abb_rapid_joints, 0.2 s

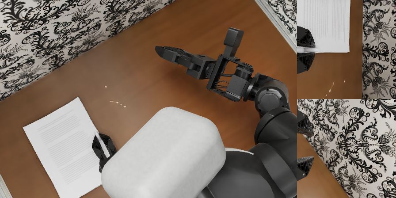R joints 27 -2 -27 -138 -78 55 -11, 399 -211 210, 85 37 -37, -5 -64 -77, 43. L joints 26 25 -41 -109 17 -1 44, 304 93 17, 89 -1 -46, -1 -100 0, 9. Camera 105 20 1130, 20 -12 -97, -53 -85 0
T_ROB_R: MoveAbsJ [27.5,-2.2,-27.5,-138.3,-77.8,55.0,-10.6], vmax, fine, tool0;
T_ROB_R: g_MoveTo 42.6;
T_ROB_L: MoveAbsJ [26.0,24.5,-41.2,-108.5,16.7,-0.9,44.3], vmax, fine, tool0;
T_ROB_L: g_MoveTo 8.8;

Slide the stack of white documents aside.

T_ROB_R: g_MoveTo 41.7;
T_ROB_L: MoveAbsJ [25.6,26.7,-40.7,-109.4,17.3,-0.4,42.6], vmax, fine, tool0;
T_ROB_L: g_MoveTo 22.4;
